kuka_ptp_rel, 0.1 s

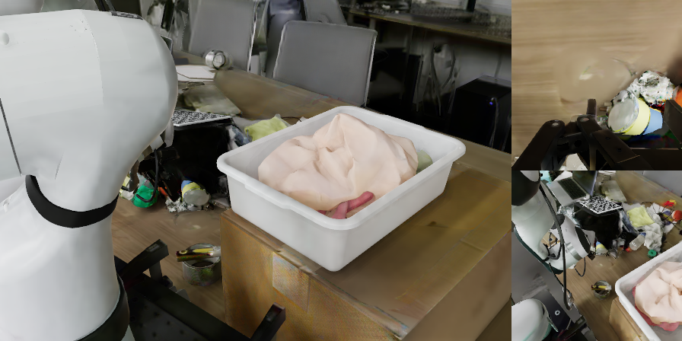R joints 69 62 -24 -109 -17 184 80, 471 443 113, 41 5 -91, 3 100 7, 64. Camera -128 -343 721, 66 56 -50, 65 -76 0

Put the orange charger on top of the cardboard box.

PTP_REL {A1 -1.08, A2 3.06, A3 -0.03, A4 5.76, A5 -1.68, A6 0.20, A7 -2.74}
GRIP(71.0)
